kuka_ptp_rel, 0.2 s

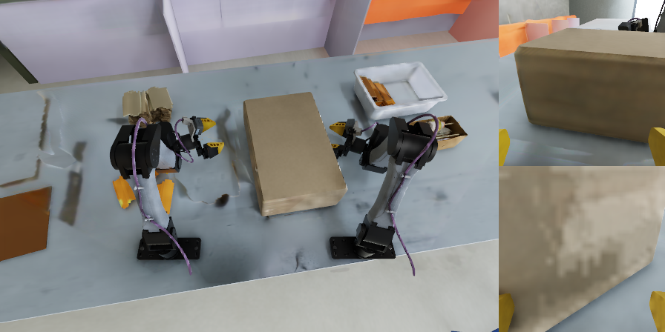R joints -16 129 47 66 -79 -13, 410 -255 61, 44 89 -5, 89 -45 -5, 92. L joints 2 117 39 74 72 3, 381 168 121, 35 -94 -2, -94 -35 1, 93. Camera -189 40 879, 50 1 -87, 0 -100 -1

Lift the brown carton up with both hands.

R: PTP_REL {A1 0.76, A2 0.09, A3 0.48, A4 -0.02, A5 0.92, A6 0.18}
R: GRIP(93.0)
